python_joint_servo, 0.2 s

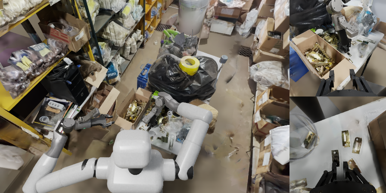R joints 106 27 -129 -83 43 -18 66, 358 -76 26, -37 29 -88, 62 79 0, 15. L joints 57 69 -71 -132 -71 34 -52, 303 176 245, 36 -84 -40, -92 -39 0, 35. Camera -138 -31 1199, 55 0 -84, 2 -100 2
right.servo_j([1.855, 0.480, -2.255, -1.443, 0.744, -0.315, 1.146])
right.gripper.move(0.015)
left.servo_j([0.994, 1.213, -1.246, -2.304, -1.239, 0.586, -0.913])
left.gripper.move(0.035)

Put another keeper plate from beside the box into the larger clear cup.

right.servo_j([1.850, 0.475, -2.257, -1.450, 0.738, -0.310, 1.137])
right.gripper.move(0.016)
left.gripper.move(0.036)
